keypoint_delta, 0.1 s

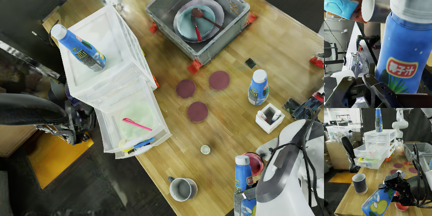R -19 839 -30, -80 51 -32, 43 85 29, 67. Camera 979, -32 90 30, 94 33 0

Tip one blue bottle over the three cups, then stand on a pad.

R478472493519553527471465543
